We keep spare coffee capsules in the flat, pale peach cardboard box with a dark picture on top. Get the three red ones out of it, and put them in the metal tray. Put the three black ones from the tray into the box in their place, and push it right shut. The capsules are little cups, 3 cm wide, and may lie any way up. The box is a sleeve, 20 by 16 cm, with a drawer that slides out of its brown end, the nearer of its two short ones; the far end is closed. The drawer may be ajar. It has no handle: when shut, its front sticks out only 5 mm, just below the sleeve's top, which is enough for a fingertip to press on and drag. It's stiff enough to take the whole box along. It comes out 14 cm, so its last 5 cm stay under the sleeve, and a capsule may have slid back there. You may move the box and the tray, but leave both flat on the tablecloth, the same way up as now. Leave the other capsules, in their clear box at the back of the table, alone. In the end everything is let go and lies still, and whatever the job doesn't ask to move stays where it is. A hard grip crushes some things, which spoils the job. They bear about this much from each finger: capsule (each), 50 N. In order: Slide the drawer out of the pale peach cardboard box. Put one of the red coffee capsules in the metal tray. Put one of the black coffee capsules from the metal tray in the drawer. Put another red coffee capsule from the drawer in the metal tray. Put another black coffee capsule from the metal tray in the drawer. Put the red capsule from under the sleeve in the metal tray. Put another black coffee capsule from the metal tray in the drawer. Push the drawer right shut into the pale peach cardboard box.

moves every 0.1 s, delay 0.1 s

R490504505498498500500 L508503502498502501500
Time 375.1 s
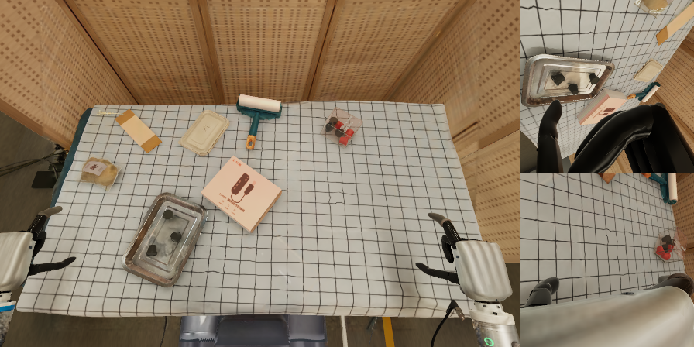C569 R600641265460575552512448585106e616573187 L392641267551570550482452586103e379571189

R481508510495496499500 L515507504496504501500
R473510514493494499500 L521509506494506502500
R471511515493494499500 L523510506494507503500
R470511516493494500500 L524510507494507502500
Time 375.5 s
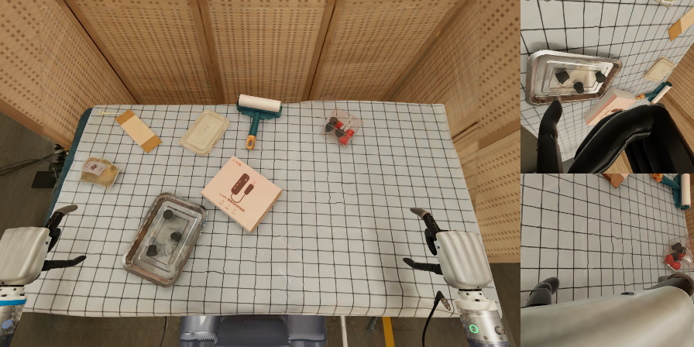C569 R592644269458580544506454589106e616572192 L398644269553574542488457590103e379570192

R470511516493494500500 L524511507493507502500
R470511517493494499500 L525511507493507502500
R468511517492494499500 L526512507493508502500
R479506511495496500500 L516508504495505501500
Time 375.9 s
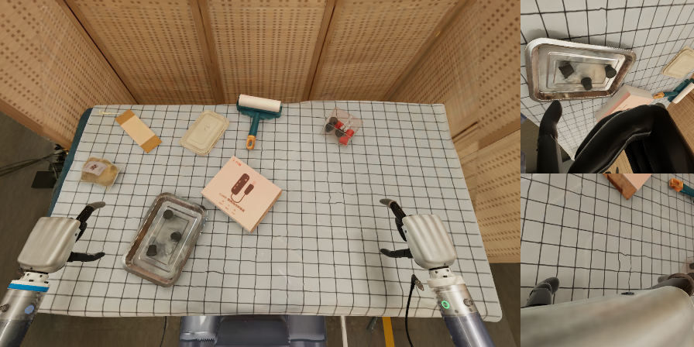C569 R580649276456584532498464593106e615571200 L409649272554579529499466594103e380568198

R480506510496496500500 L516507504496505502500
R476511513494495499500 L521510506494506503500
R467511516493493500500 L527511507493507502500
R478507510495496500500 L516506505496504501500
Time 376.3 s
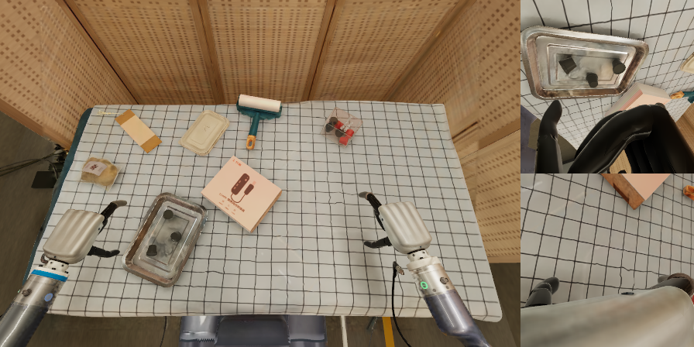C569 R570653280456587522491471595106e612571207 L417653274554582518508473596103e381567203

R478507510495496500500 L516507505496505501500
R473511514493495500500 L522510506494507502500
R467511517493493499500 L527511507493508503500
R479507510496496499500 L517507505496504502500
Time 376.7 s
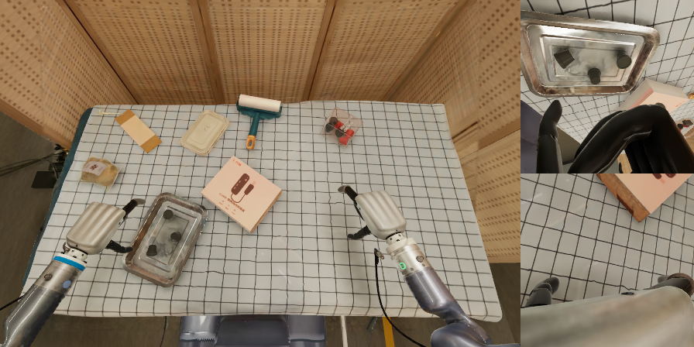C569 R560656285455589511484480597106e609570215 L425657276553585507517481597103e383566209

R479507510495496500500 L517507505496504501500
R474511513493495500500 L523511505493506502500
R466510517493493500500 L528511507493508502500
R478507510495495500500 L518506505496505501500
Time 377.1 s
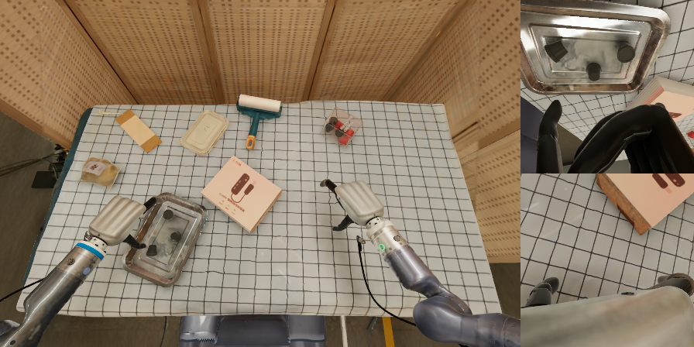C569 R551660290456590501478488597106e603569223 L433660278550587497525490596103e386565216

R479508510495496499500 L517508505496505501500
R474512513493495499500 L522512506494506502500
R466512515493493500500 L528513506493508502500
R479507509496495499500 L517507504495505501500
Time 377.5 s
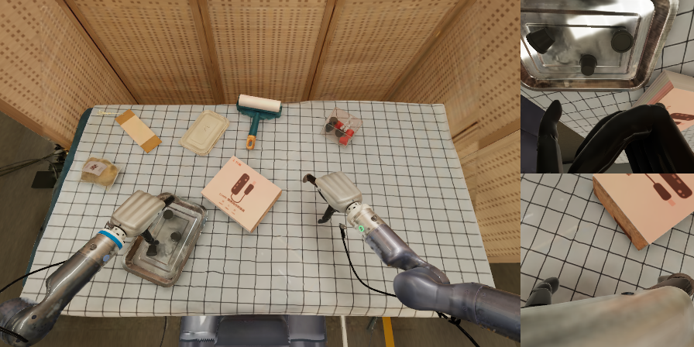C569 R541664296457590490471496596106e597570230 L441664280547587486533498594103e391565223

R481509507496496499500 L514508504496504501500
R481512509495496499500 L513511504496504502500
R478511509495495500500 L516510503496505501500
R482509507496496500500 L512508503496504501500
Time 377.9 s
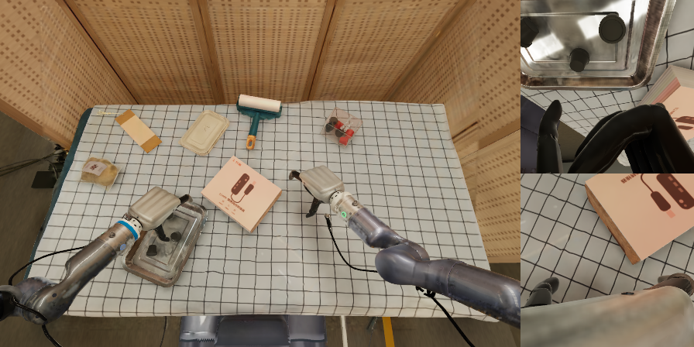C569 R533668299458589482466503594106e590571235 L447668282544587477539504592103e395566228

R486508505496497499500 L510506503497503501500
R492504502498498499500 L507503501
R493503502499498500500 L505504500499501500500
R494505503 L504505501499502500500
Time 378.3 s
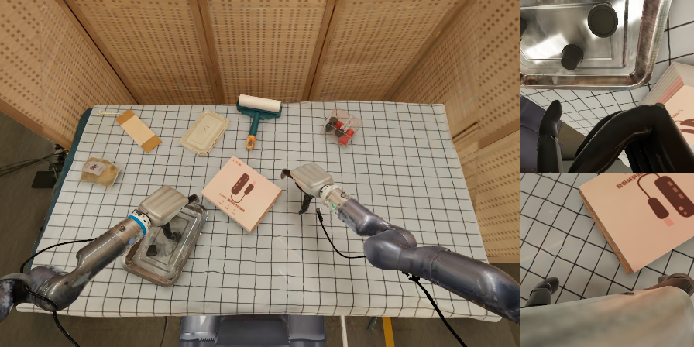C569 R529670302459588477462507592106e586574237 L450670283542586473542508590103e397566231

R494506502498498499500 L505504501498502500500
R494506501 L505503501
R493505502499498500500 L505504501499501501500
R493505502498498500500 L504505500499502501500
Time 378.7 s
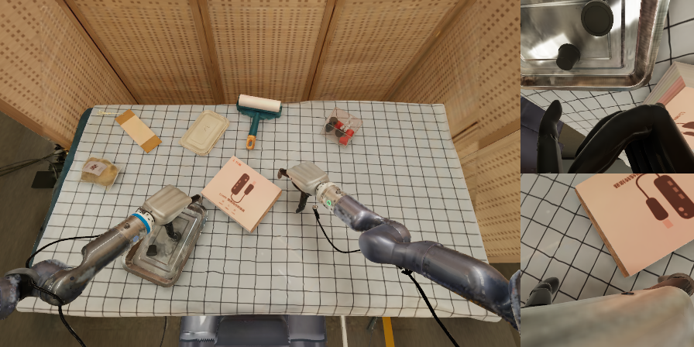C569 R526672303460588474461509592106e585576238 L452672283541586471544509589103e399567232

R496505502 L504503500
R498503500 L503502500
R498501499
hold
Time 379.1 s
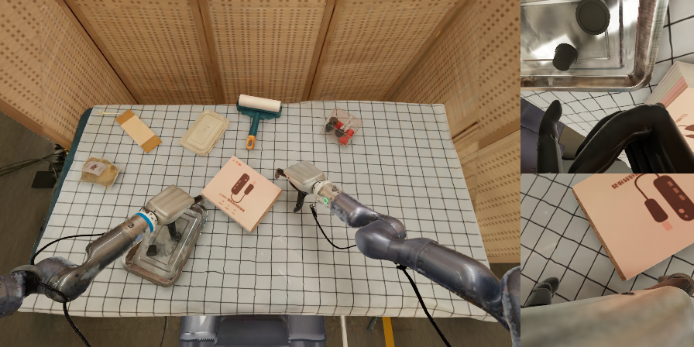C569 R525674303461588473460510591106e584578238 L453673283540586469545510589103e400568233

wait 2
R498506500 L501506501
R498512500 L501512502
R499516498 L502515501
R500517498 L502516502
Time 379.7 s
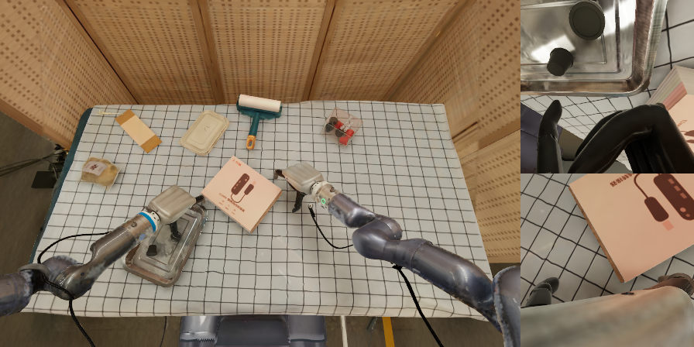C569 R525677303461588473459510591106e583581237 L453676284540586470545510589103e400571233

R498512496 L504511503
R497507494 L505506504
R498502494 L504502506
R500501494499499501500 L502501507499500500500
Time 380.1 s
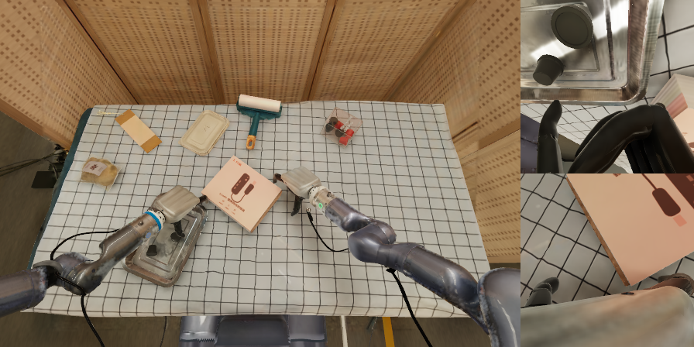C569 R524681302461588473459510591106e583585236 L454680286540586469545510589103e402575234

R505500493500498500500 L501500509499502500500
R507500490500497499500 L501500511
R507500486500496500500 L501500513500503500500
R509501485500495500500 L503500514500504500500
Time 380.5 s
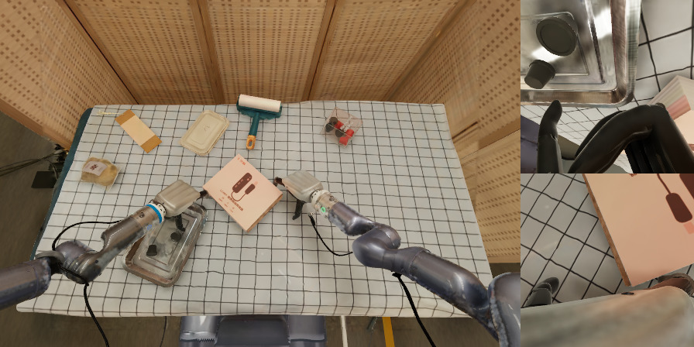C569 R525681298461588471457510590106e586585235 L454680290541586468546511588103e403575235

R509501484500495499500 L503500516501505501500
R508501484501494498500 L504501516501505501500
R506500484500495500500 L505501516501505501500
R506501484500495500500 L507501516501505501500
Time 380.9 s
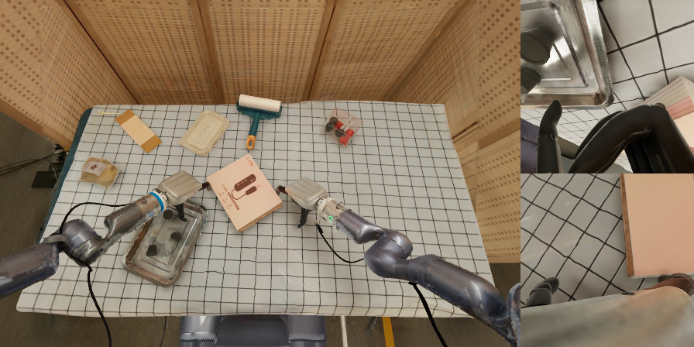C569 R528681292463587468451511586106e590583232 L455680297540585466550511586103e407576237

R505500485501495499500 L509500515501505501500
R503501486501496499500 L509500513500504501500
R501500490500497500500 L507500509500503501500
R501500492 L506501506501503501500
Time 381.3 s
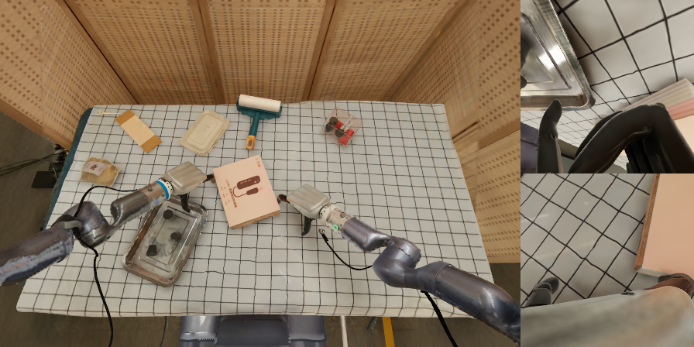C569 R529681286465588467446510583106e592582231 L457680304538586465553511584103e414577241

R501500494500497500500 L506501505500503500500
R500500493 L507501505
R501499496501497499500 L506501504
R499499495 L506501503500502500500
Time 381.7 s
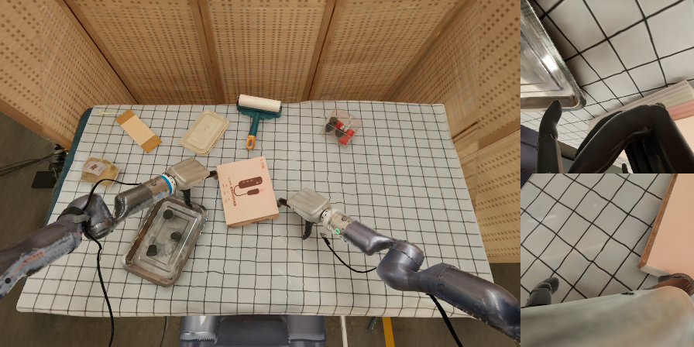C569 R530681284466588465443511582106e592581231 L459680307536586464555511583103e418578243

R500500495501498500500 L506501503
R499500495 L506501503
R500500498 L504501500
L503501498
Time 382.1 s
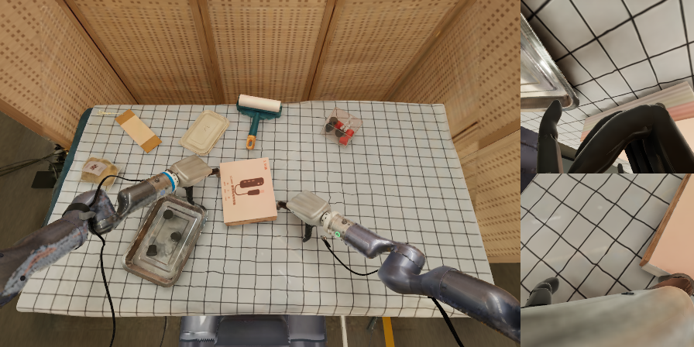C569 R529681282467588465442510581106e593581231 L460680309536586464556511582103e421579243

L502501498
L502501498
L502501498
L502500498
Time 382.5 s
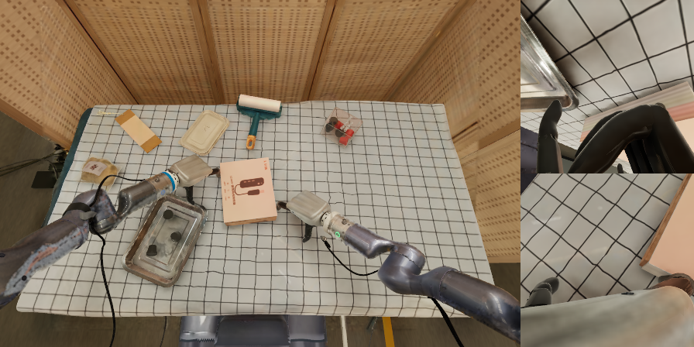C569 R529681282467588465442510581106e593581231 L460680309536586464556511582103e421579243

L502500498
L502500498
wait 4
R502494500 L498495500
R505489501 L496490500
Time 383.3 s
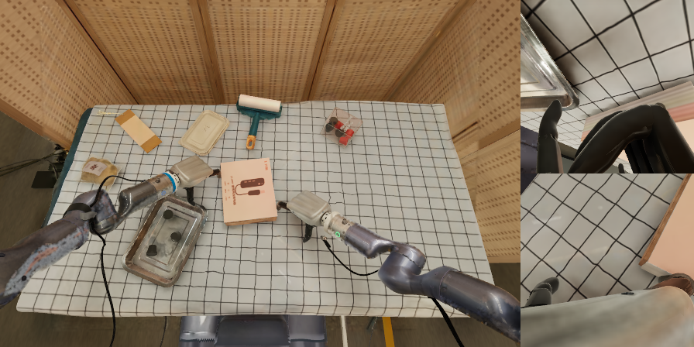C569 R529681282467588465442510581106e593580231 L461680308536586463556511582103e421579244

R505487501502497499500 L494484502501501500500
R503488500504494497500 L494481504502501501500
R497488499505491497500 L500484503502501502500
R495487499506490497500 L505487501
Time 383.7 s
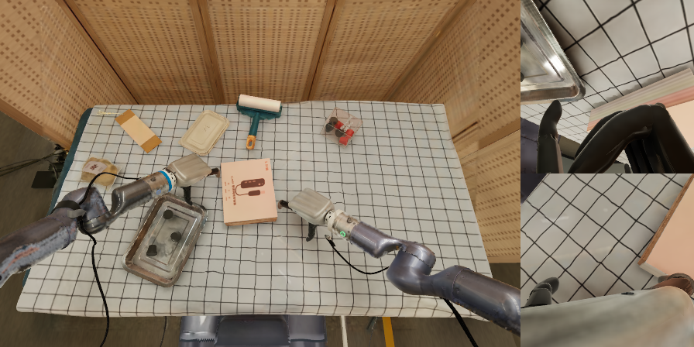C569 R530675282470589467437508578106e594576231 L461674307534586463559511580103e419573244

R487493497508487496500 L514493497501500502500
R480499494509486496500 L519497495502501503500
R476502492508487496500 L524499493
R478503493506490497500 L520500494500499501500
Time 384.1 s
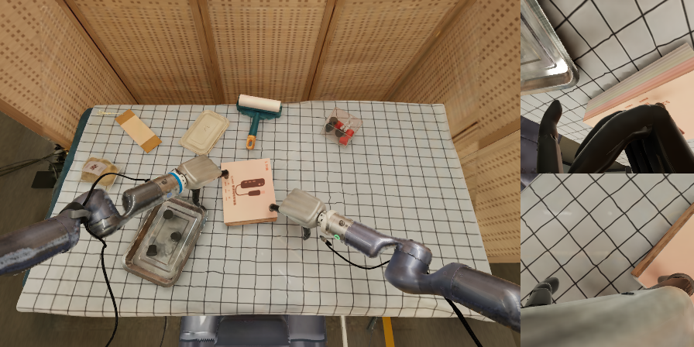C569 R525673281481595474425503566106e593574233 L469672305530589465562510578103e418570244

R482503495504492498500 L516502494
R485503495504493498500 L514503494499499500500
R487503496505493498500 L510503495
R489503495503495499500 L508502495499499500500
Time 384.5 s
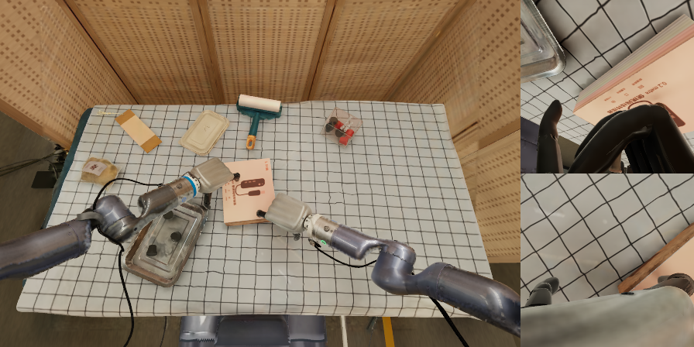C569 R517673279487597480417501556106e591577234 L476672303528590466563510577103e418572244

R491503497502495499500 L507501497
R493502498502496499500 L505501498
R494503498502496498500 L504502498500499501500
R494503497501497499500 L504502498
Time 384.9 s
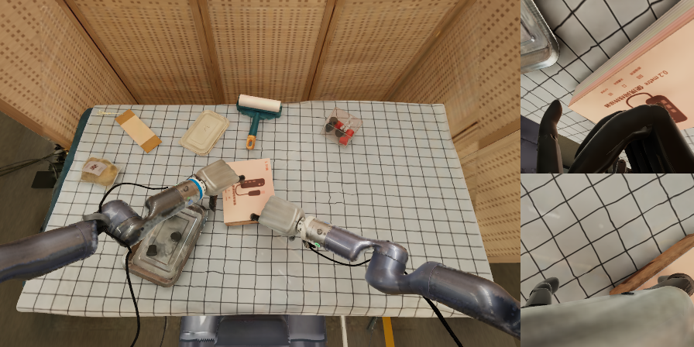C569 R514674278489598483414500551106e589578234 L479672301528590466563510577103e420572245

R493502497502497499500 L505502498
R495502498502497499500 L503502499500500501500
R497502497
R500502499
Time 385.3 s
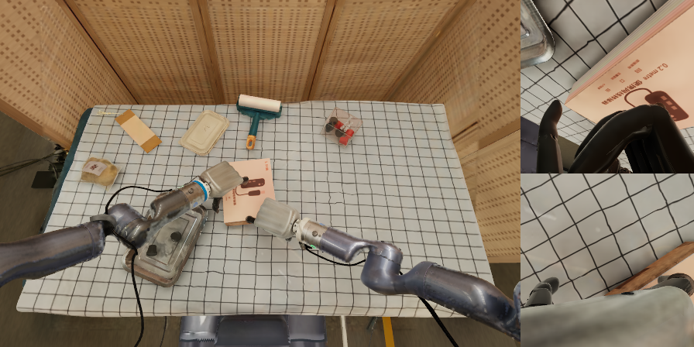C569 R512674278491598485412499548106e589579235 L482672300527590466563510577103e423571246

R501502499 L497501501
R501502499 L497501501
L497501501
L498501500
hold
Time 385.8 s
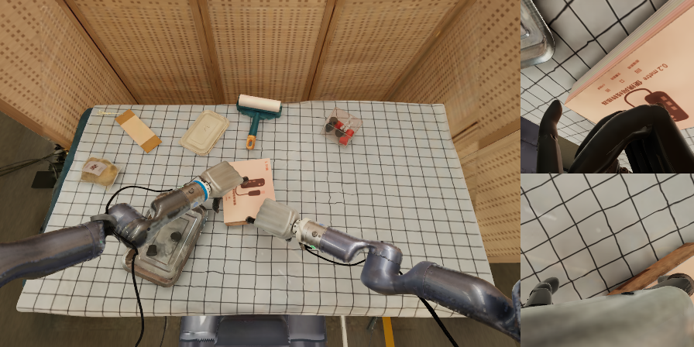C569 R512675277491598485412499547106e588579235 L481672301527590466563511577103e423571246

hold
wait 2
R500501500 L500503500
R500502500 L501506499
R500502499 L501507499
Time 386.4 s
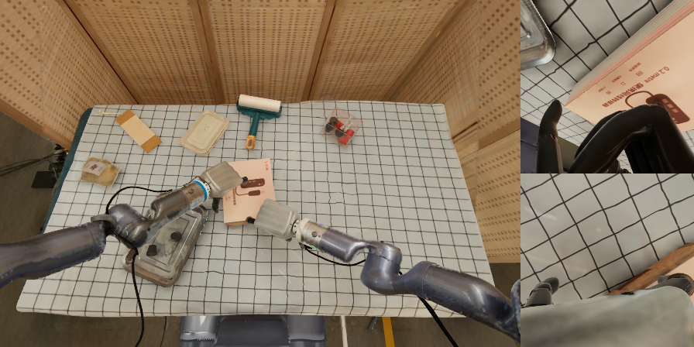C569 R512675277491598485412499547106e588579235 L481673300526590466562511577103e423571246

R500502499 L501505499
R500502499 L500505499
R501504499 L500507497
R501503499 L499507497
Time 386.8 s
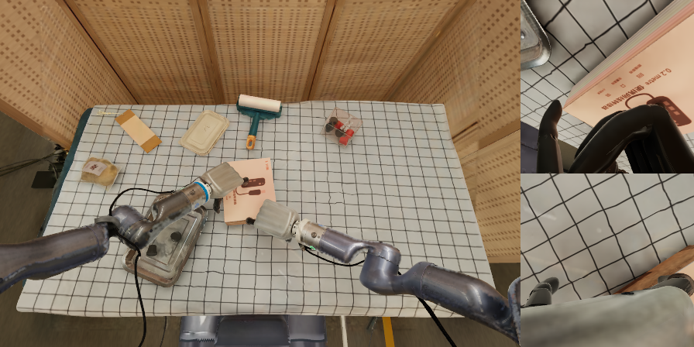C569 R512676277491598485412500547106e588580235 L482674301527590467562510578103e423573246

R500500500 L500500500500500500500
R500500500 L500500500
hold
hold
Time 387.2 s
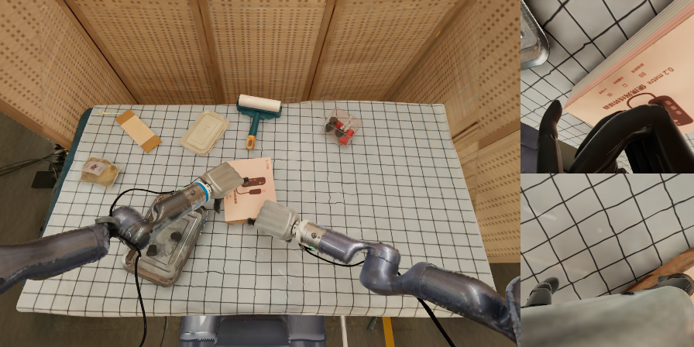C569 R512676277491598485412500547106e588580235 L482675301527590467562509578103e423573246

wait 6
L500501499
L500503499
L500502499
L499502498
L499502498
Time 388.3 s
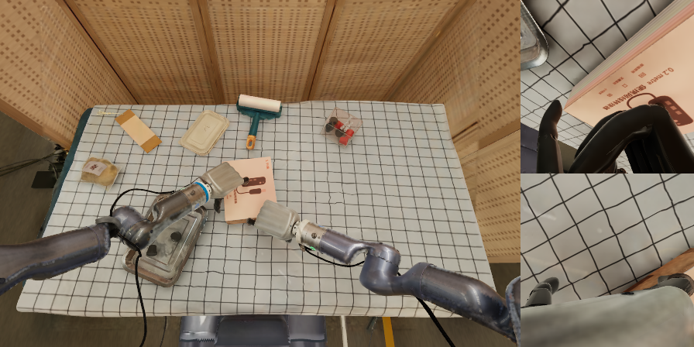C569 R512676277491598485412499547106e588580235 L482675301527590467562509578103e423573246

L499502498
L500502498
L500502498
L500502498
L500502498
L499502498
L499502498
L500502498
L500502498
L500502498
R500499500 L499502498
R500498500 L499501498
R500498502 L500501498
R501499505 L500502498
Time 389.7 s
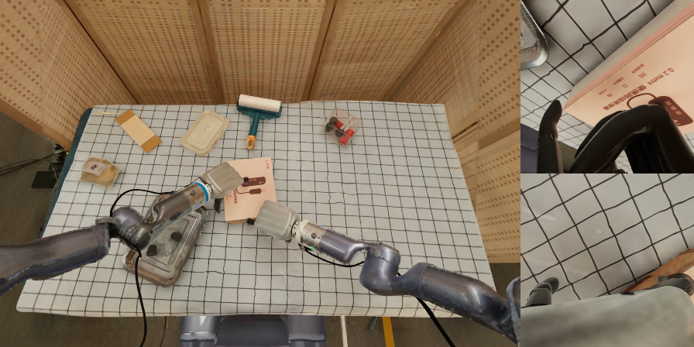C569 R512676277491598484412499547106e588580235 L482675301528590468562509578103e423573245

R500500505 L499502499
L499501499
L500501498
L500502498
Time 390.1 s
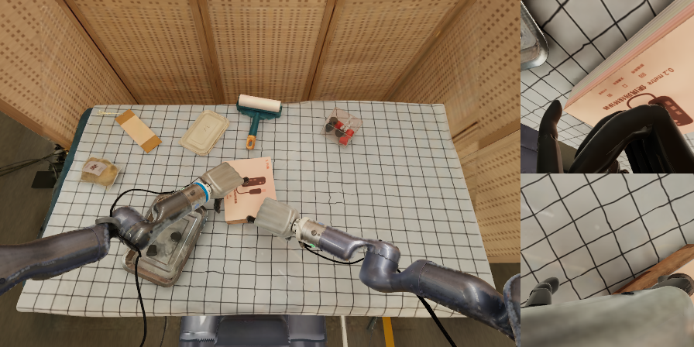C569 R512676278491598485412499547106e587580235 L482675301528590468562509578103e423574245

L499502498
L499501498
L500501498
L500502498
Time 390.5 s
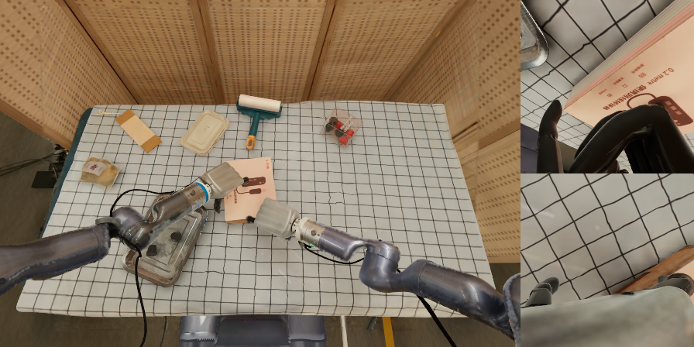C569 R512676278491598485412499547106e587580236 L482675301528590468562509578103e423573245

L499502498
L499501498
L500501498
L500502498
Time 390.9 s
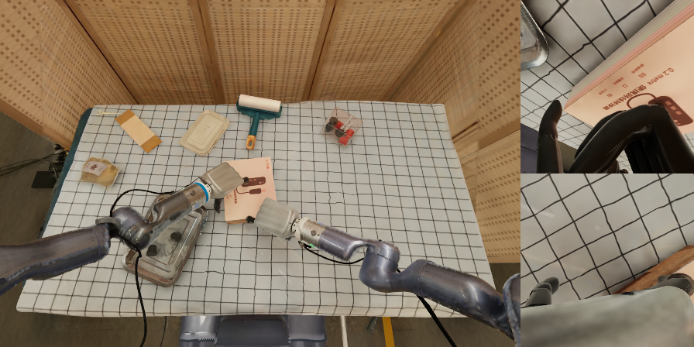C569 R512676278491598485412499547106e587580236 L482675301528590468562509578103e423573245

L499502498
R501501499500501499500 L499501498
R501503499 L500501498
R500504499 L500502498
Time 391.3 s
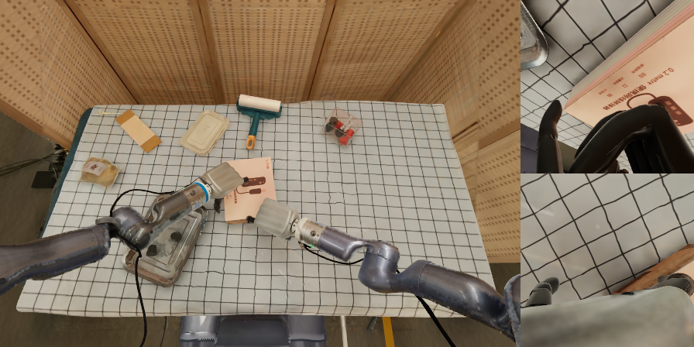C569 R512676278492599485412500547106e587580235 L482675301528590468562509578103e423573245

R500504500 L499502498
R501502500 L499501498
L500502498
L500502498
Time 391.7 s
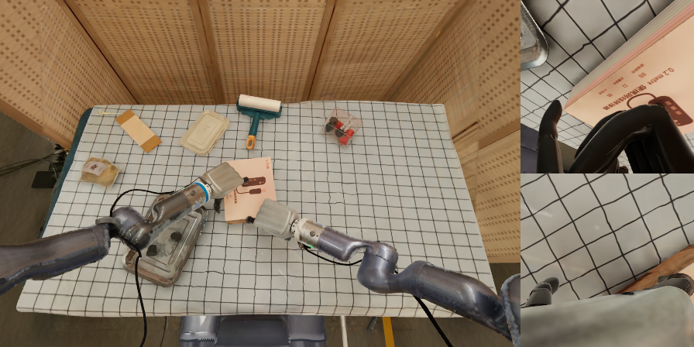C569 R512677278492598485412500548106e587581235 L482675301528590468562509578103e423573245

L500501498
L500501498
L499502498
L499502498
L500501498
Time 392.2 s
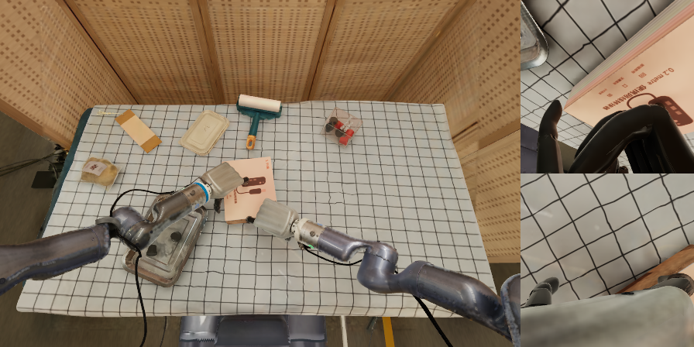C569 R512677278492598485412500548106e587581235 L482675301528590468562509578103e423573245

L500501498
L500502498
L499501499
L499501499
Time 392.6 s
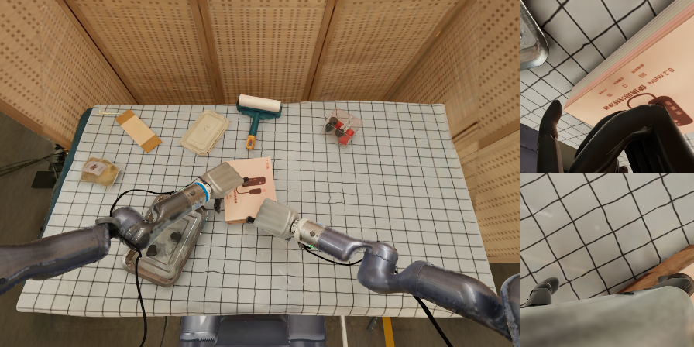C569 R512677278492598485412500548106e587581235 L482675301528590468562509578103e423573245

L500502498
R501502498 L500502498
R501504496 L500502498498500501500
R501504491 L500502498
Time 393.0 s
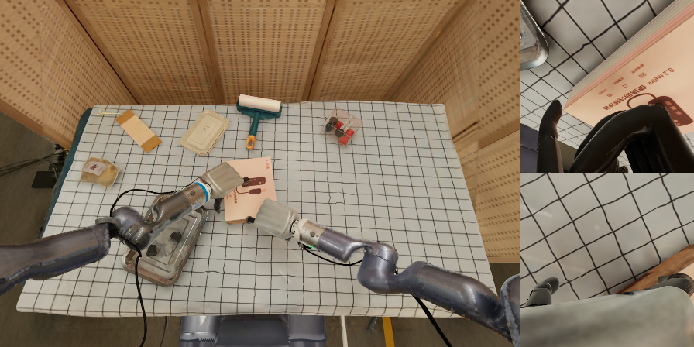C569 R512677278491599485412499548106e588581235 L482675301528590467562509578103e423573245

R502503486 L499502498
R502503481 L499502498
R503503479 L499502498
R502503485 L499502498
